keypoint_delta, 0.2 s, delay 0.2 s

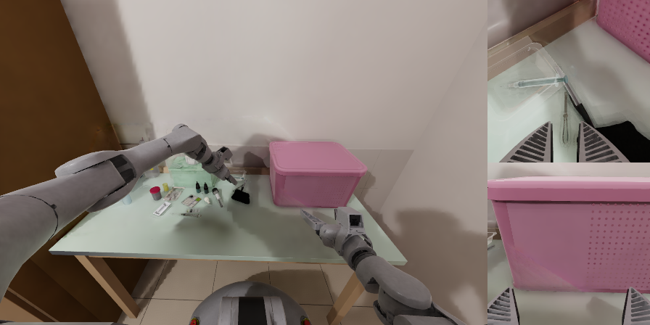R 282 479 449, 0 34 94, 100 0 0, 118. L -59 531 706, 38 82 42, 74 0 -67, 28. Base. Camera 597, 0 50 86, 100 0 0

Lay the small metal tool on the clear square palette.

R500500500500500500500500500 L503508506496500505506500497 B500500500
